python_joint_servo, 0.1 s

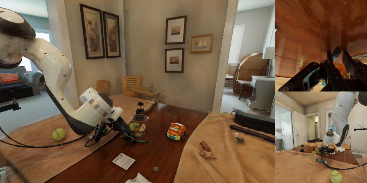R joints 67 57 -61 -135 -44 196 112, 580 25 16, 53 -37 -76, 58 82 0, 25. Camera 192 -445 445, 64 72 -27, 75 -66 -1
arm.servo_j([1.173, 0.996, -1.068, -2.348, -0.772, 3.414, 1.948])
arm.gripper.move(0.025)

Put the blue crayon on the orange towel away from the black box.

arm.servo_j([1.179, 0.991, -1.071, -2.352, -0.773, 3.411, 1.948])
